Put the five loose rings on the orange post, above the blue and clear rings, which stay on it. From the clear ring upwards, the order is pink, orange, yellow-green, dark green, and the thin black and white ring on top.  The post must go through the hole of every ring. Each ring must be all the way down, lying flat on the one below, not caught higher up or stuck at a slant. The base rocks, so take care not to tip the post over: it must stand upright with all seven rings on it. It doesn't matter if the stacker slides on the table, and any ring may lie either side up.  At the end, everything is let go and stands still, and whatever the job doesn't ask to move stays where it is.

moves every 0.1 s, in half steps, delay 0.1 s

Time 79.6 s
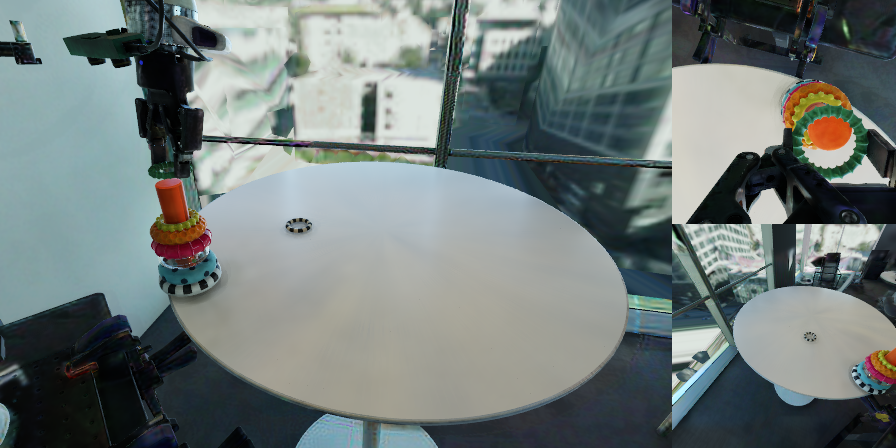C529 R435548381488598484421500561062e379434301

R494502509508492497490
R496504513506492497490
R499506516506492497490
R499510516506492497490
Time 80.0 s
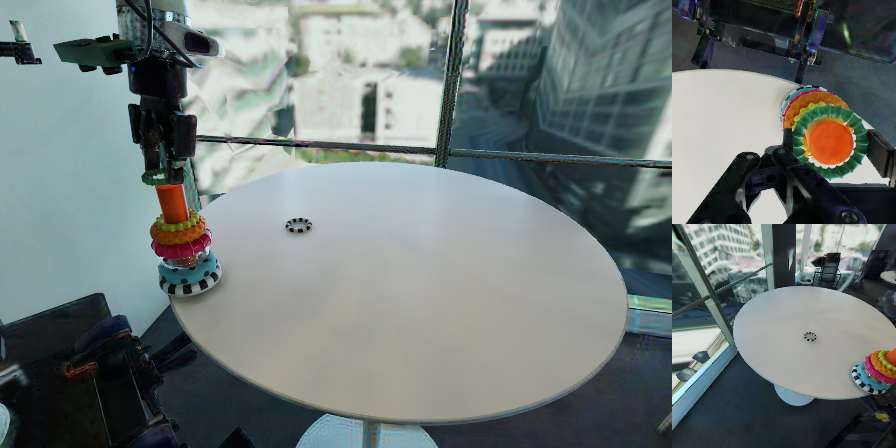C529 R433549379488598484421500561062e377435299

R502508518506492497490
R503504520506492497490
R503500523506492497490
R503496523506492497490
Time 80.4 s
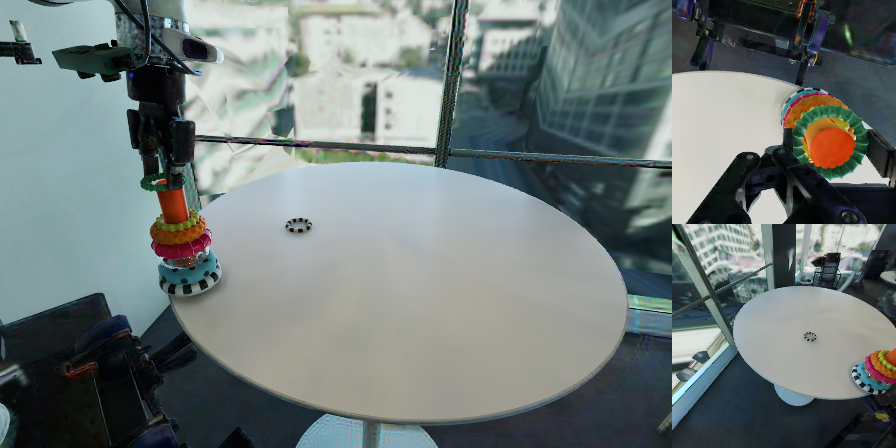C529 R432551378488598484421500561062e377435299

R503496523506492497490
R503494523506494497490
R503496520504494499490
R504496513
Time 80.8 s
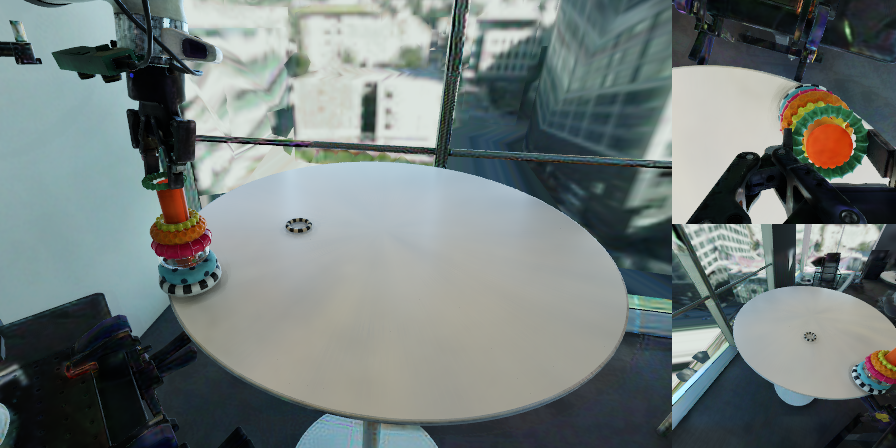C529 R432551379490598485420500560062e377435299

R506496508
R507496504
R506496503
R504498501
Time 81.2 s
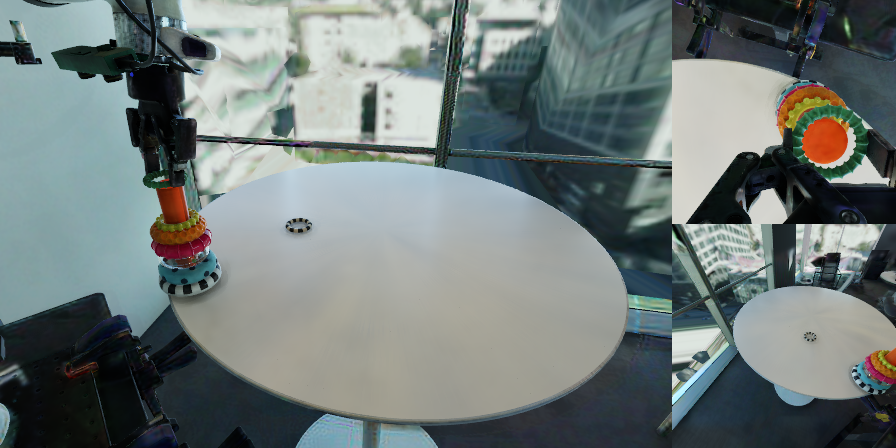C529 R432550381490599486419500558062e376435299

R503498500
hold
hold
hold
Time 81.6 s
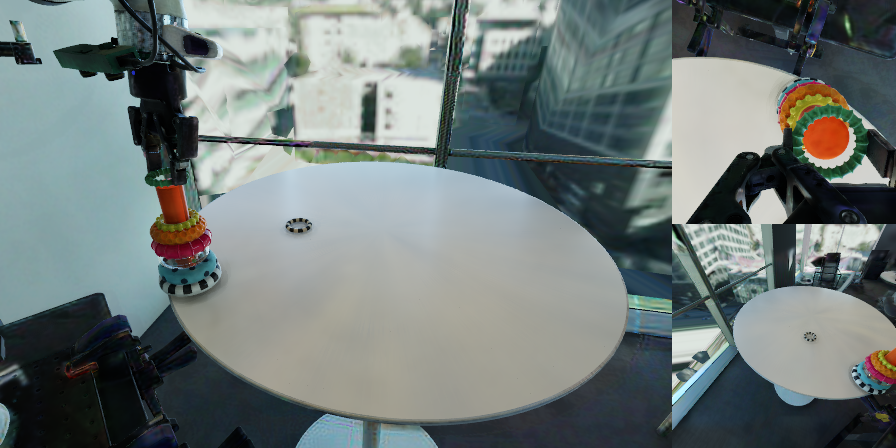C529 R433550381490599487419500558062e376435299

hold
R500508500
R503512500
R504514501
R504518501
R503520503
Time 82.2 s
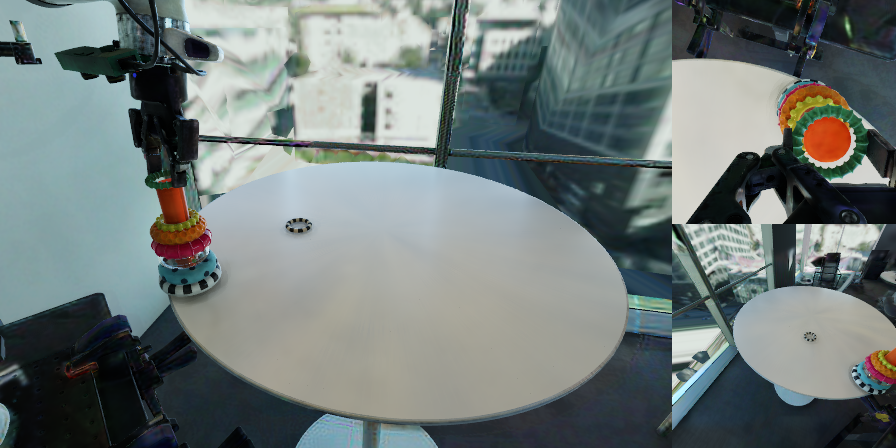C529 R433551380489598486419500559062e377435300

R503520503
R503522503
R503524503
R503524500
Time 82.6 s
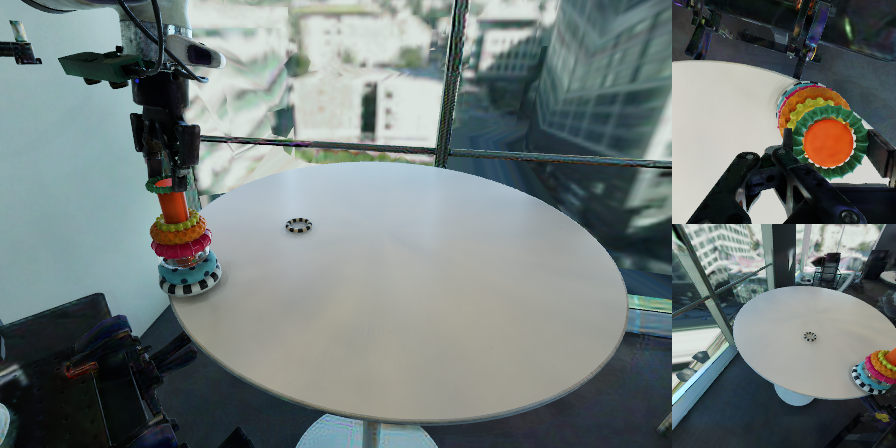C529 R433553381489598485419500558062e378434302

R501526499
R501528499
R500528497
R501530496
